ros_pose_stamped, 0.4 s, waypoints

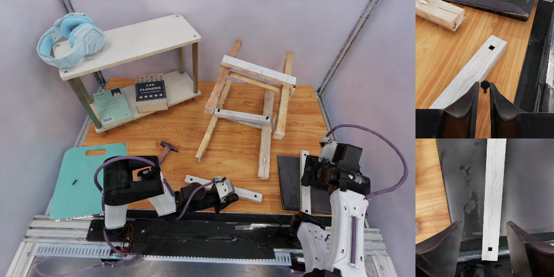R 163 -354 127, 56 -10 -82, -17 -99 0, 55. L 122 -97 52, 31 -93 -18, -95 -32 2, 9. Camera -173 15 846, 57 -1 -82, 3 -100 3
right_pose: {position: {x: 0.1633, y: -0.3543, z: 0.1267}, orientation: {x: 0.952, y: -0.079, z: 0.295, w: 0.027}}
right_gripper: {position: 0.0548}
left_pose: {position: {x: 0.1224, y: -0.0972, z: 0.0523}, orientation: {x: 0.629, y: -0.443, z: 0.515, w: 0.377}}
left_gripper: {position: 0.0086}

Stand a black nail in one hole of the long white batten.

right_pose: {position: {x: 0.1634, y: -0.3542, z: 0.1266}, orientation: {x: 0.952, y: -0.079, z: 0.295, w: 0.027}}
right_gripper: {position: 0.0539}
left_pose: {position: {x: 0.1225, y: -0.1126, z: 0.0784}, orientation: {x: 0.597, y: -0.441, z: 0.540, w: 0.397}}
left_gripper: {position: 0.0000}
